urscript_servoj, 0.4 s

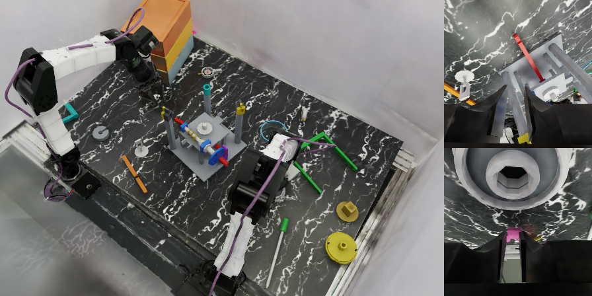R joints 10 119 82 -67 -6 22, 279 -229 35, -26 5 -96, -23 -97 1, 19. L joints -7 95 78 -56 8 -64, 339 208 147, 28 -17 -94, 78 -53 33, 24. Camera -167 -423 1105, 42 31 -85, 60 -80 1
servoj([0.1768, 2.0747, 1.4271, -1.1781, -0.1003, 0.3885]) # right
rq_move(201) # right
servoj([-0.1146, 1.6591, 1.3679, -0.9797, 0.1399, -1.1245]) # left
rq_move(188) # left

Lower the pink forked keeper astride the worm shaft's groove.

servoj([0.1757, 2.0608, 1.4310, -1.1878, -0.1044, 0.3866]) # right
rq_move(255) # right
